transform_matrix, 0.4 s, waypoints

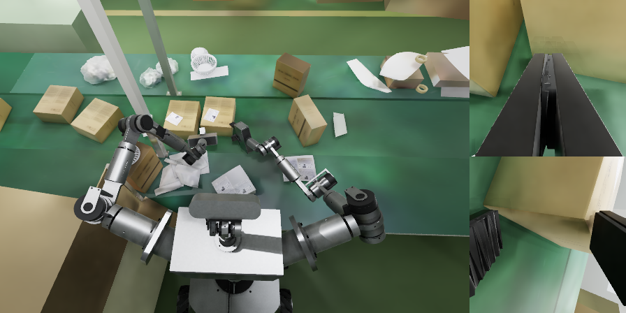R 603 15 68, 73 46 -50, 43 26 86, 63. L 576 180 55, 72 10 -69, 15 -99 1, 0. Camera -190 -36 1198, 48 3 -87, 4 -100 -2
right matrix: -0.529 0.431 0.731 0.603 0.849 0.261 0.460 0.015 0.007 0.864 -0.504 0.068; gripper: 0.063
left matrix: 0.682 0.150 0.716 0.576 0.110 -0.989 0.103 0.180 0.723 0.008 -0.691 0.055; gripper: 0.000

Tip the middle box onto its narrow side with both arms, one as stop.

right matrix: -0.413 0.540 0.733 0.594 0.889 0.064 0.453 0.004 0.197 0.839 -0.507 0.063; gripper: 0.061
left matrix: 0.687 0.148 0.711 0.576 0.107 -0.989 0.103 0.180 0.718 0.006 -0.696 0.035
